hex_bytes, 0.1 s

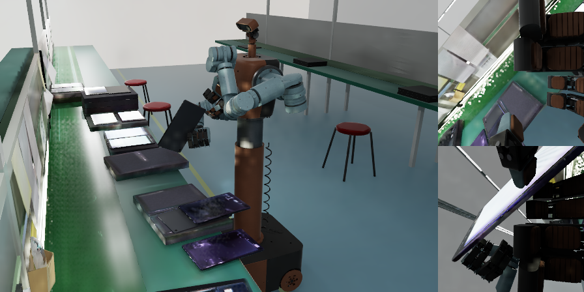R -148 645 1952, -26 -78 -57, -45 -42 79, 6, tips -72 -81 100, -70 -102 106, -42 -97 93, -14 -82 62, 5 -92 52. L -27 494 1819, -62 39 -68, -40 59 70, 57, tips -75 73 109, -83 140 115, -60 153 113, -12 83 62, 8 91 52. Base. Camera 858, 0 34 94, 100 0 0

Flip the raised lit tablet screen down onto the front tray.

800800800800800800FFF8008008008008008008008008008008008008008008008968ED7437467666F49A58008008007FB80C801800800800800800800800800800800800800
